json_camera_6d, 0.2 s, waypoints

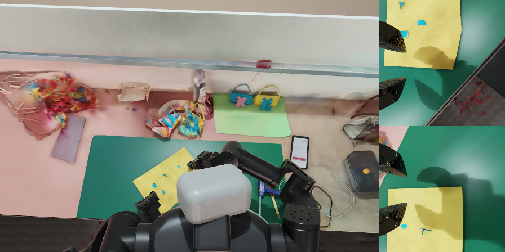R 28 159 1351, -24 4 97, -79 57 -23, 48. L -198 327 1283, -25 5 97, -79 57 -23, 44. Camera 1338, -2 -39 -92
{"right": {"position": [0.028, 0.159, 1.351], "rotation": [0.560, 0.821, 0.105, -0.791, 0.569, -0.225], "gripper": 0.048}, "left": {"position": [-0.198, 0.327, 1.283], "rotation": [0.559, 0.823, 0.104, -0.791, 0.566, -0.231], "gripper": 0.044}}

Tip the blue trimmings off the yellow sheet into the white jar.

{"right": {"position": [0.029, 0.168, 1.366], "rotation": [0.560, 0.822, 0.099, -0.791, 0.567, -0.231], "gripper": 0.040}, "left": {"position": [-0.197, 0.335, 1.299], "rotation": [0.560, 0.823, 0.100, -0.790, 0.566, -0.235], "gripper": 0.044}}
